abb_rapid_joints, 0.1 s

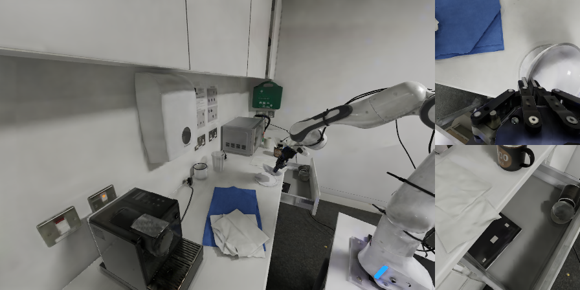R joints -15 -11 0 -142 38 142 110, 514 -82 117, 37 27 -89, 47 -88 -7, 7. Camera 228 782 606, 60 -71 -36, -76 -65 0
MoveAbsJ [-15.3,-10.8,0.2,-141.9,37.9,142.5,110.4], vmax, fine, tool0;
g_MoveTo 7.5;

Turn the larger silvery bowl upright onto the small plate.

MoveAbsJ [-16.5,-10.0,4.6,-141.6,22.7,145.8,116.9], vmax, fine, tool0;
g_MoveTo 0.0;
